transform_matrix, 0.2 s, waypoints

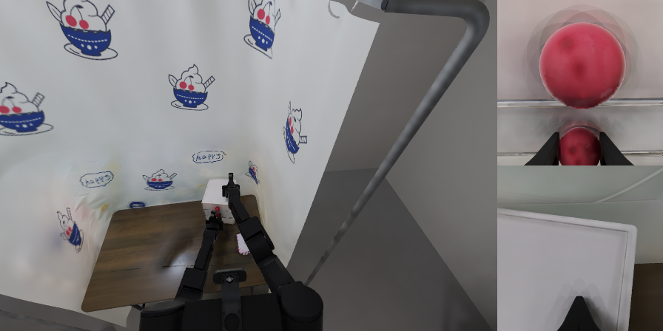R 711 21 238, 74 15 -65, 8 -99 -14, 0. L 595 101 123, 93 -18 -33, -19 -98 0, 28. Camera -95 -44 1276, 69 -5 -72, -8 -100 -1
right matrix: 0.666 0.075 0.743 0.711 -0.051 -0.988 0.146 0.021 0.745 -0.135 -0.654 0.238; gripper: 0.000
left matrix: 0.328 -0.188 0.926 0.595 -0.058 -0.982 -0.179 0.101 0.943 0.005 -0.333 0.123; gripper: 0.028

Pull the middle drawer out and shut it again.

right matrix: 0.681 0.083 0.728 0.707 -0.045 -0.987 0.154 0.024 0.731 -0.137 -0.668 0.228
left matrix: 0.337 -0.188 0.923 0.566 -0.059 -0.982 -0.179 0.108 0.940 0.006 -0.342 0.120; gripper: 0.020
